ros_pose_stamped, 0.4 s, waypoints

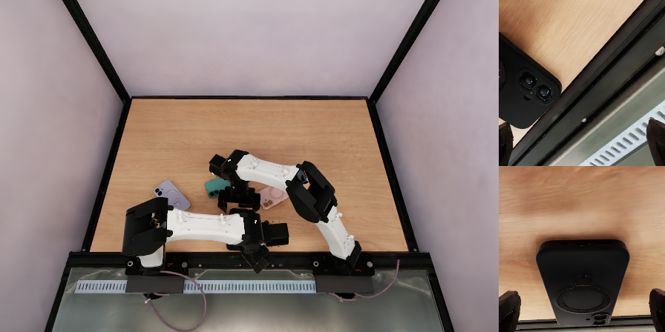R 179 38 47, -28 1 -96, -6 -100 1, 93. L 32 3 66, 0 0 -100, -76 -65 0, 93. Camera -162 10 962, 49 -1 -87, 0 -100 1
right_pose: {position: {x: 0.1788, y: 0.0380, z: 0.0470}, orientation: {x: -0.990, y: 0.029, z: 0.141, w: 0.001}}
right_gripper: {position: 0.0929}
left_pose: {position: {x: 0.0317, y: 0.0027, z: 0.0664}, orientation: {x: -0.908, y: 0.418, z: 0.002, w: 0.001}}
left_gripper: {position: 0.0933}

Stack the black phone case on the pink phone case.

right_pose: {position: {x: 0.1773, y: 0.0369, z: 0.0217}, orientation: {x: -0.989, y: 0.033, z: 0.142, w: 0.000}}
right_gripper: {position: 0.0934}
left_pose: {position: {x: 0.0303, y: -0.0047, z: 0.0571}, orientation: {x: -0.912, y: 0.410, z: 0.004, w: 0.004}}
